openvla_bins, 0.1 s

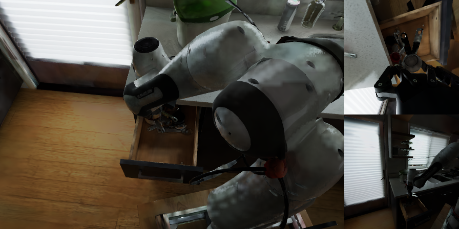R -71 -20 991, -1 48 88, -36 82 -45, 62. Camera 881, 1 -55 -84

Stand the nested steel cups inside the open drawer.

123 138 130 127 129 125 67
